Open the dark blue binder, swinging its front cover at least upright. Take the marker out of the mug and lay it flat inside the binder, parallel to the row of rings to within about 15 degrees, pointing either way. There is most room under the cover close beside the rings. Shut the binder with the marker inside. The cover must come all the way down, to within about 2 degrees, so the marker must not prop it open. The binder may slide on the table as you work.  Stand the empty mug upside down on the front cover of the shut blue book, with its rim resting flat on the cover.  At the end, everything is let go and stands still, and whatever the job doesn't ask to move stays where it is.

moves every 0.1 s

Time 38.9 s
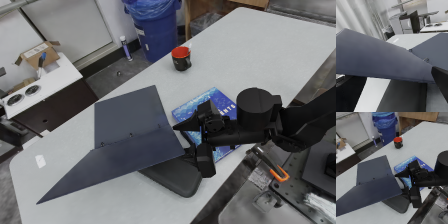C553 R495588295402519503510534594084

R503513498504500498500
R504514497503501498500
R504515496504501497500
R503515497504501497500
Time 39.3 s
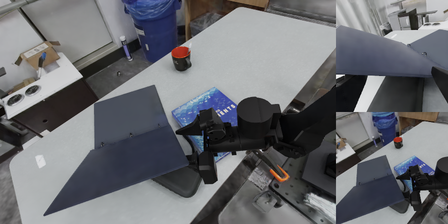C553 R496593293402522505511529595084

R503515497504501498500
R504515497503500498500
R504514498503500498500
R503515497503500497500
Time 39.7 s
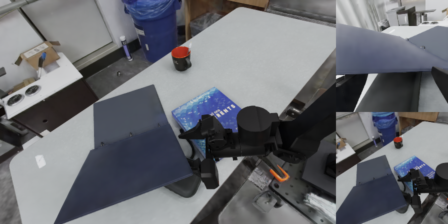C553 R498599292403524506512524596084

R501515495504500497500
R501514494504500498500
R501514494503500498500
R501515495503500497500
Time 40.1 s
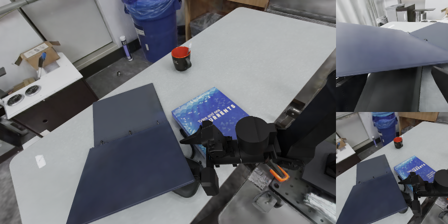C553 R498603290404526507513519597084

R501510496502500498500
R501509497502500498500
R501512497503500498500
R501515496503500498500
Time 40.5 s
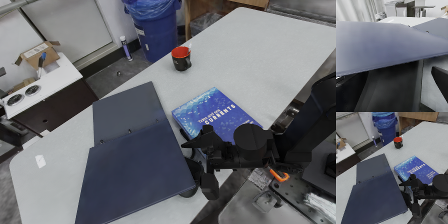C553 R498608288405529509513515598084

R501512497503500498500
R506504499
R511500500
R514499500
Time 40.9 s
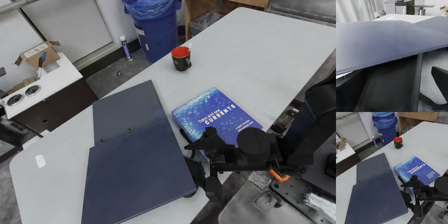C553 R501610288405530509514513598084

R508499500
R511494501
R518489500
R519483502
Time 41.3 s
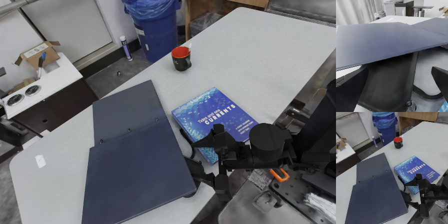C553 R506607288405530509514513598084

R516479502
R509487501
R504497500
hold
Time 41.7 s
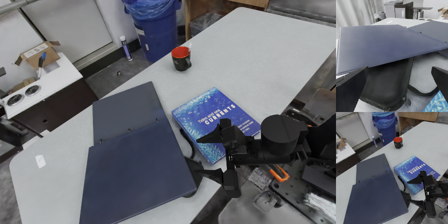C553 R510602289405530510514513598084

hold
hold
hold
hold
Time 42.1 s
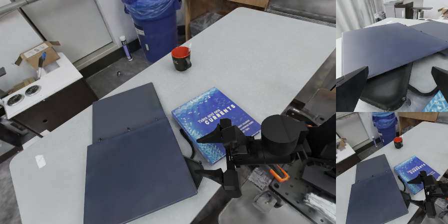C553 R510602289405530510514513598084

hold
hold
hold
hold
hold
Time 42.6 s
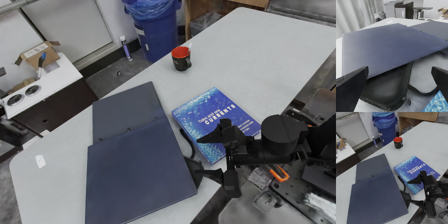C553 R510602289405530509514513598084

hold
R500498506504501499500
R500497512507502498500
R500496516509503497500
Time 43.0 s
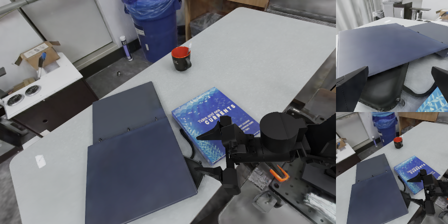C553 R510601291406531512515506599084

R500496515510503497500
R501496515510502497496
R501496515510502497500
R500496515510502497500
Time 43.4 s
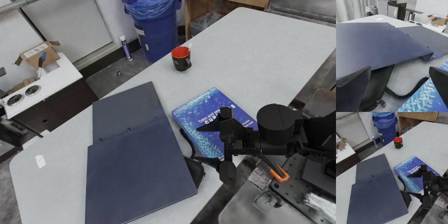C553 R510600297408533519518492598078

R500496514509502497500
R500496515509502497500
R501497515509502496500
R500496515510502496500
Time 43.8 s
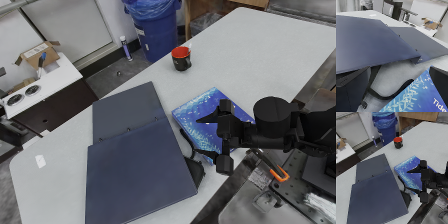C553 R510599302410535526519479596079

R501496515510502496500
R500496515509502496500
R501496515509502496500
R500496516509502495500
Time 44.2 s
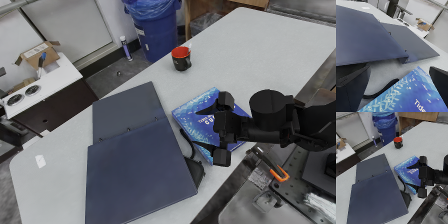C553 R510597308413536532520465592079

R501496516509502495500
R500498509505501497500
R500498509505501497496
R500497512507501496500
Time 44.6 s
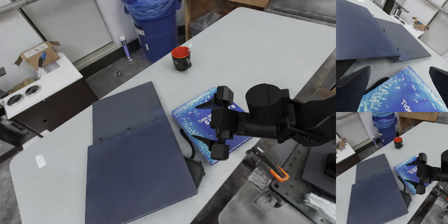C553 R510597312415538537519457588076

R501496515509501495500
R501496515509501495500
R500497509505501497500
R500498509505501496500
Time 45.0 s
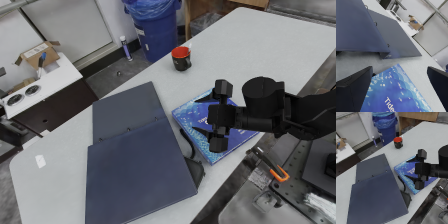C553 R510596316418539542517447583073

R500497512507501495500
R500496516509501495500
R500496516509501494500
R501498510505501496500
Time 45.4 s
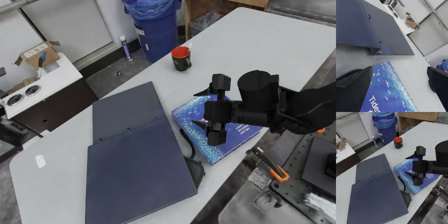C553 R510595322421540547513437577073

R501498509505501496500
R500497512506501495500
R500496515508501494500
R501497515508501493500
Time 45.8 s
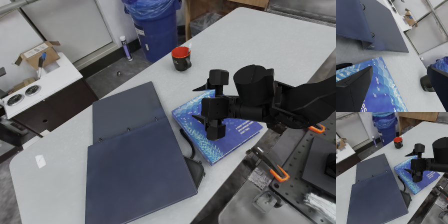C553 R510594326425542551509430571073

R501498509505500496500
R501498510505500496500
R500498513506501495500
R500498516507501493500
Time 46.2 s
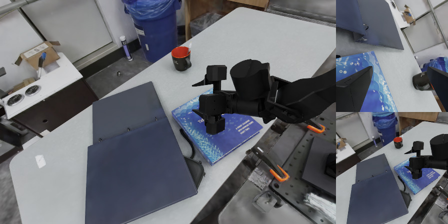C553 R510593330427542554505425566073

R501497515507500492500
R501498509505500495500
R501499509505500495496
R500498512506501494500
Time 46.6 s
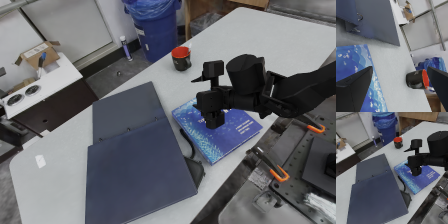C553 R510593334430544557499420560073

R500497516507501493500
R501498516507500492500
R501498509504500496500
R500499509504500495500
